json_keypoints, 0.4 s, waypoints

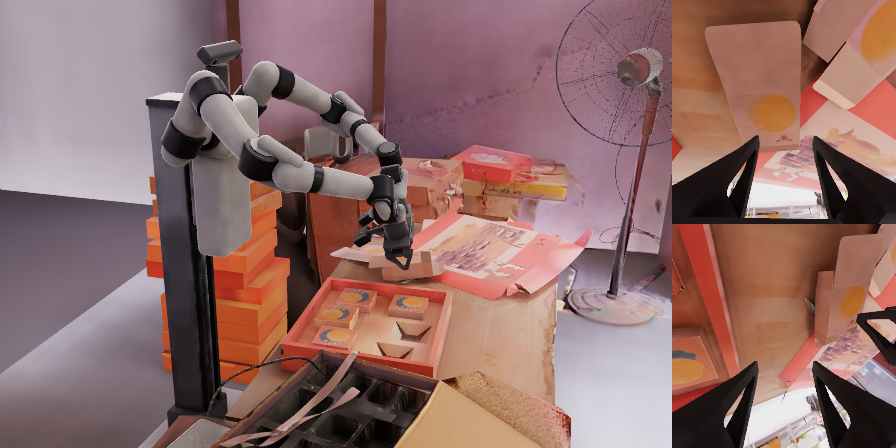R 503 -16 119, 15 42 -89, -19 90 39, 58. L 458 151 93, 20 11 -97, -21 98 7, 59. Camera 906 -1661 824, -32 88 -34, 94 34 0
{"right": {"points": [484.8, -66.9, 226.4, 510.3, -51.5, 103.7, 495.7, 19.0, 134.5]}, "left": {"points": [434.0, 137.3, 210.0, 449.7, 189.2, 96.0, 466.3, 112.5, 90.5]}}

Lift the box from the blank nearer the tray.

{"right": {"points": [484.1, -70.3, 226.1, 510.3, -54.9, 103.3, 495.7, 16.7, 135.0]}, "left": {"points": [437.4, 119.5, 210.7, 446.6, 194.0, 102.1, 469.2, 87.5, 86.6]}}
